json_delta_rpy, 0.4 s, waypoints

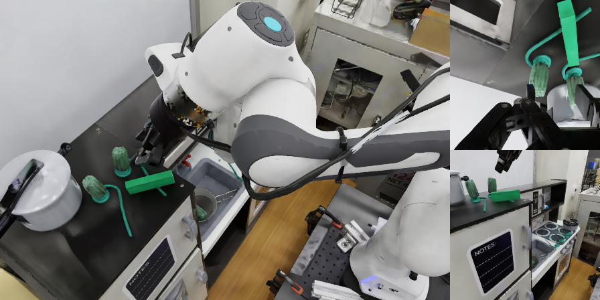R 537 278 466, 54 24 -81, -46 89 -5, 48. Camera 215 506 964, 31 -50 -81, -85 -53 0

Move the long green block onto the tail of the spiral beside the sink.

{"arm": {"position": {"x": -28.7, "y": 3.1, "z": -17.1}, "rotation": {"roll": -3.8, "pitch": 11.2, "yaw": 14.6}, "grip": 0.54}}
